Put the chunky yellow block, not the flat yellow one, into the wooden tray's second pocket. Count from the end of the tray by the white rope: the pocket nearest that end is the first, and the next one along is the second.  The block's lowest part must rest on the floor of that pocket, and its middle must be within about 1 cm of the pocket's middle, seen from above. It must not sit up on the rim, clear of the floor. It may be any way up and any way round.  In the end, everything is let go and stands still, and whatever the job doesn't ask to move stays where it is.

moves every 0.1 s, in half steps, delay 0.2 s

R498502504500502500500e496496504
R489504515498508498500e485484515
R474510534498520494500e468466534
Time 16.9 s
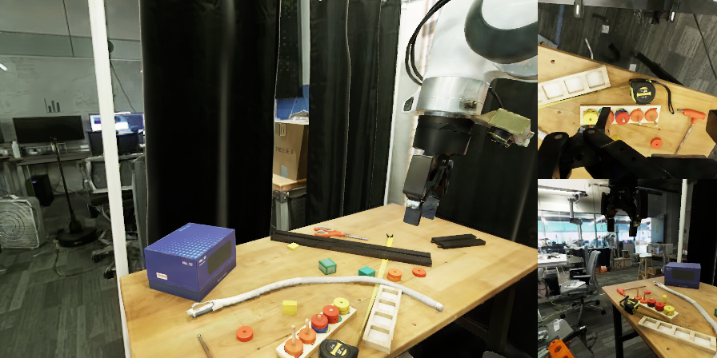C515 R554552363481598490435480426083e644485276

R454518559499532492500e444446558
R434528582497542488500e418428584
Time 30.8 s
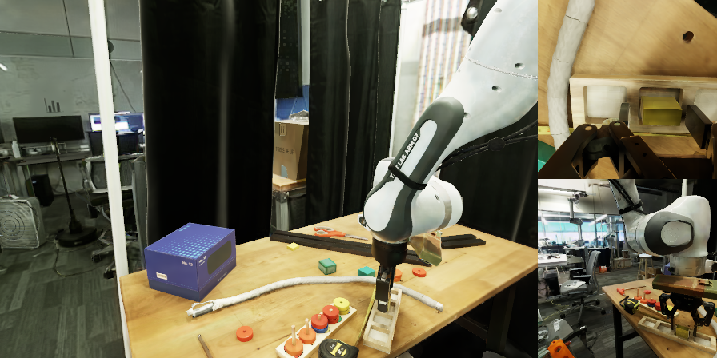C515 R561620407500600501453500412052e593471333

R500494494
R500476494498500500532
R502460494498500500532
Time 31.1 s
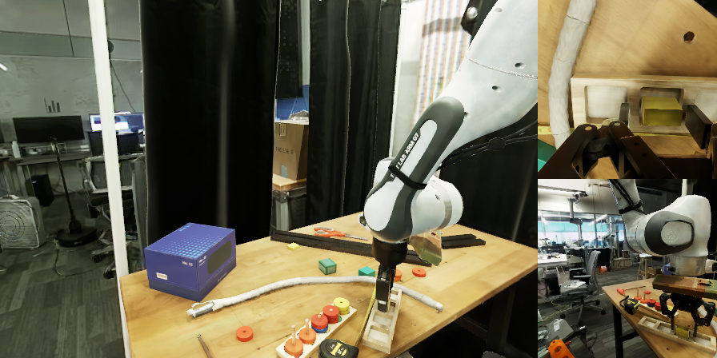C515 R561620407499600501453500412052e593471333

R502430496500500500529
R504408498500500498520
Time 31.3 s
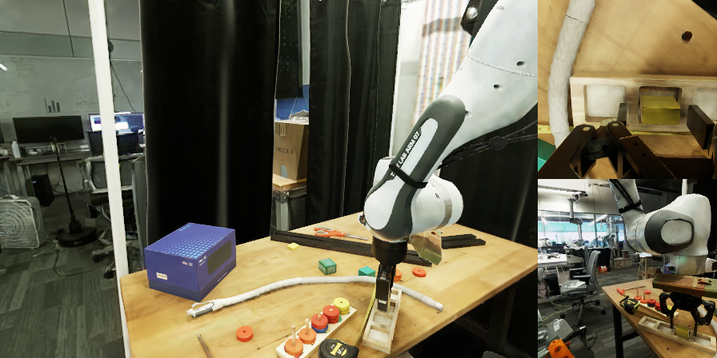C515 R561619406499600500453500412059e593471332

R506404500502500498512
R508410501
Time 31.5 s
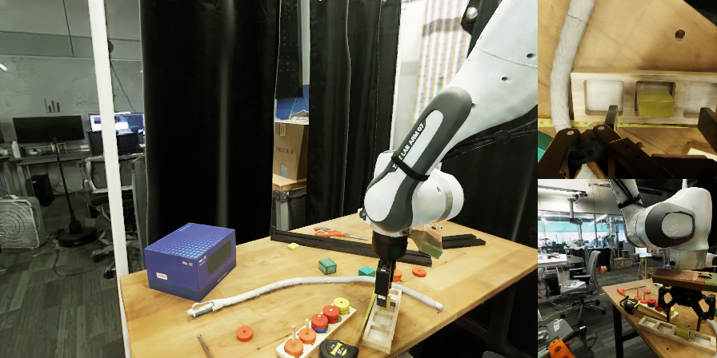C515 R560615406498600499454499411076e596470329

R510442499
R512470499502504494500
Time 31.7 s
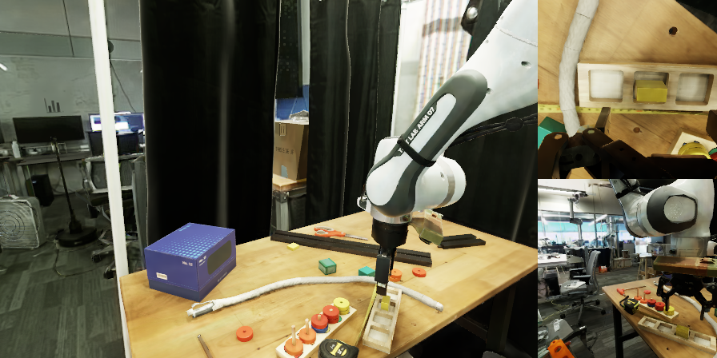C515 R560608406498600499454498411083e599468324

R512492499500504494500
R512504501500504494500
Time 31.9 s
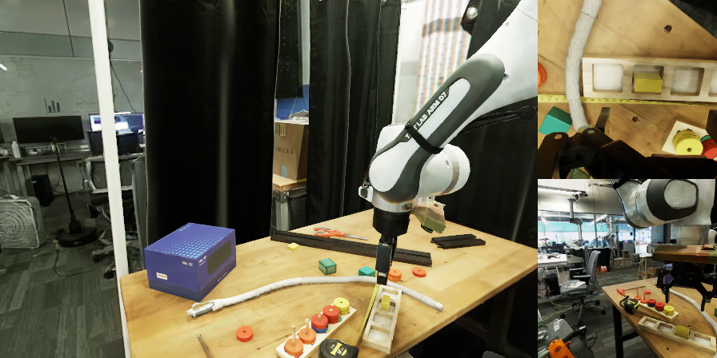C515 R560602406497600500454498411083e602467320

R510508501500504494500
R510508501500504494500
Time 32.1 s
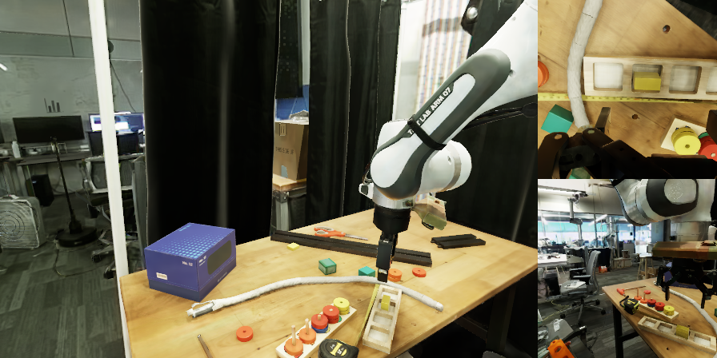C515 R560601406497600500454498411083e603467319

R508508501500502494500
R506508500
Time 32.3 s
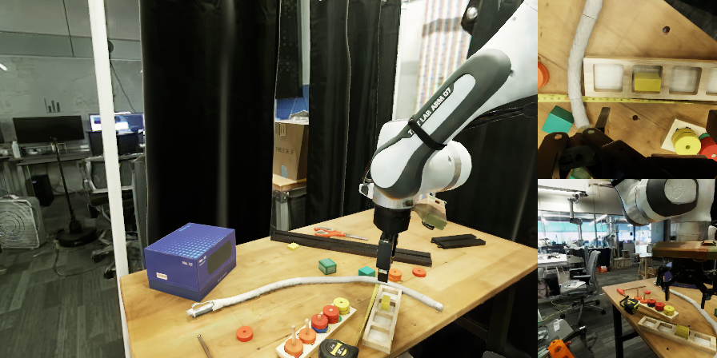C515 R560601406498600500454499411083e603467319

R504506502
R502504502
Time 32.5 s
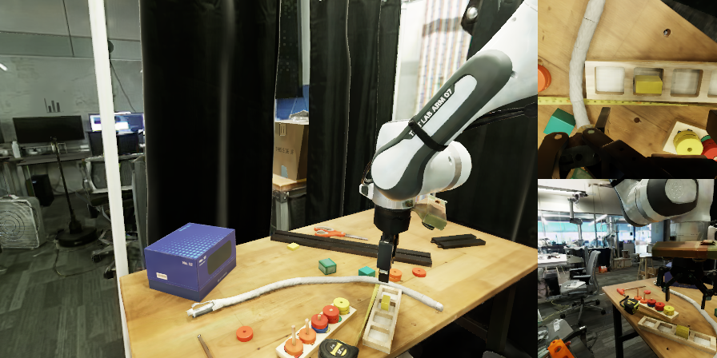C515 R561601406499600500453500412083e603467319

R500502502
hold
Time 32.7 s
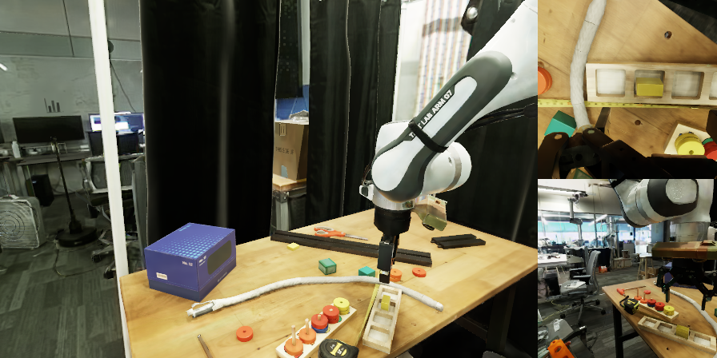C515 R561602406500600500453500412083e603467319

R496500502
R494500502
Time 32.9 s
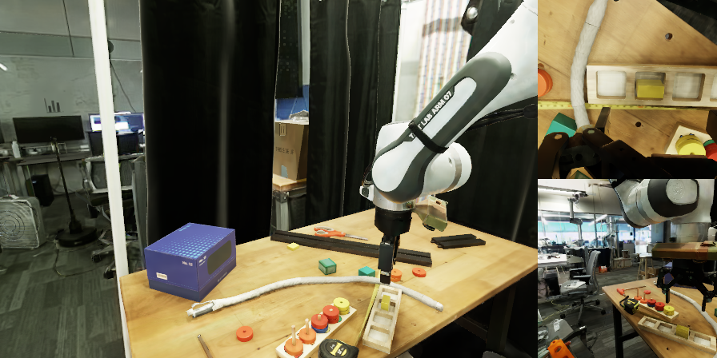C515 R562602406500600500453500412083e603467319

R496500502
R496500502
R498500504
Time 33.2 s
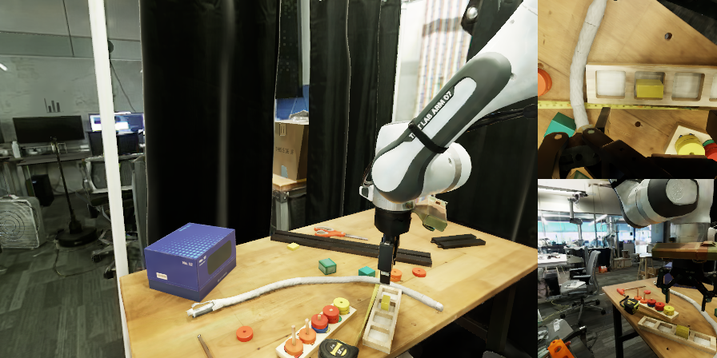C515 R561602406500600500453500412083e603467319

hold
hold
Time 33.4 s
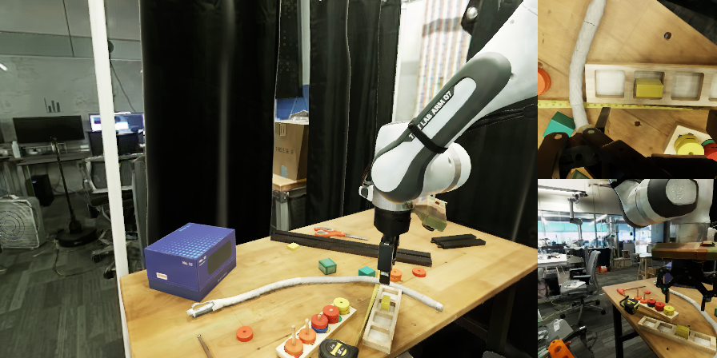C515 R561602406500600500453500412083e603467319

hold
hold
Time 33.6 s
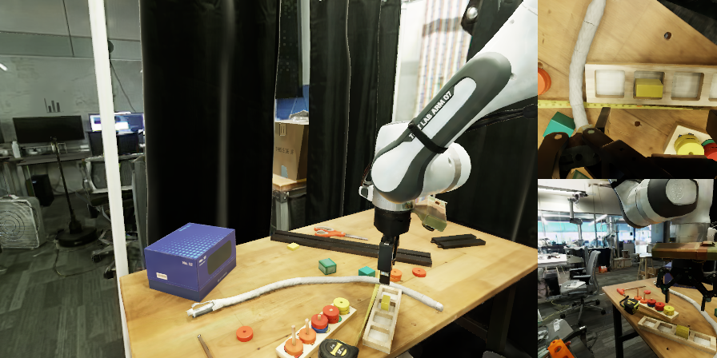C515 R561602406500600500453500412083e603467319

hold
hold
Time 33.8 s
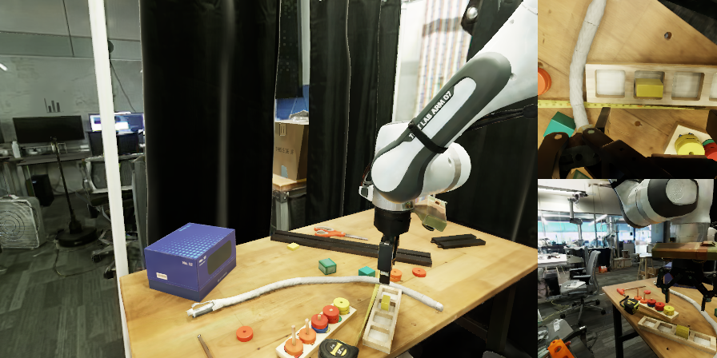C515 R561602406500600500453500412083e603467319

hold
hold
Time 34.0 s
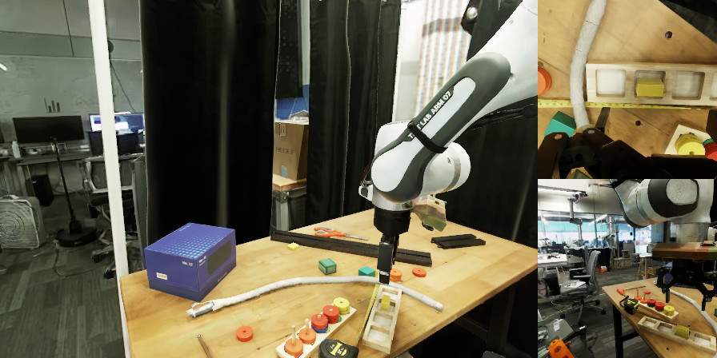C515 R561602406500600500453500412083e603467320

hold
hold
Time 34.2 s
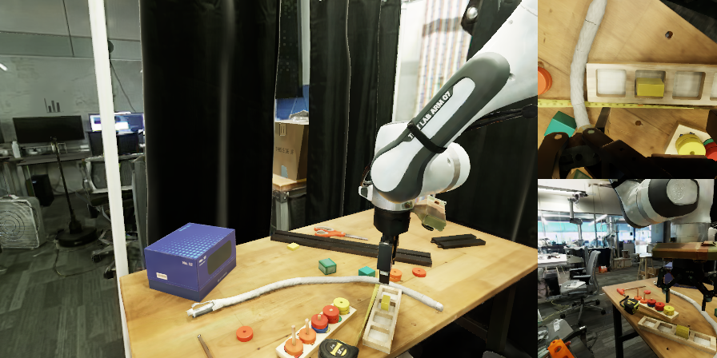C515 R561602406500600500453500412083e603467320

hold
hold
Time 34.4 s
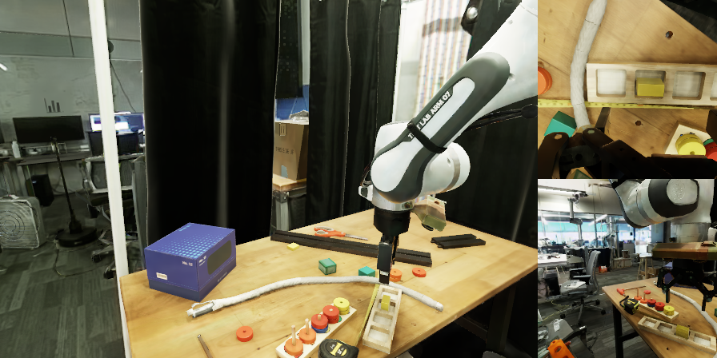C515 R561602406500600500453500412083e603467320

done
